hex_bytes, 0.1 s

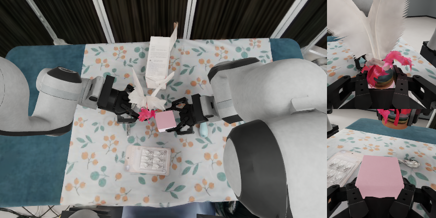R 17 775 254, -88 46 -9, -15 -10 98, 60. L -58 679 258, 92 35 -17, -19 1 -98, 40. Camera 844, 0 93 36, 100 0 0

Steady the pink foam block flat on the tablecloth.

7CC80C8127DC805809C0B7907E18B87F4801813FFC
